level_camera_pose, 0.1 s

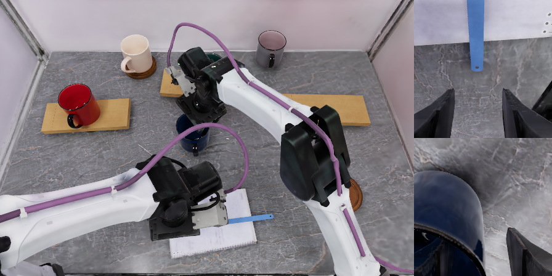R -11 674 423, -23 94 26, 76 0 65, 42. L -106 657 143, -1 100 0, 12 0 -99, 36. Camera 718, 0 87 49, 100 1 0
R497668356477594526576500565042 L474664286499600500512500401036

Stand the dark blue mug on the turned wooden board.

R496664357475592529576500565042
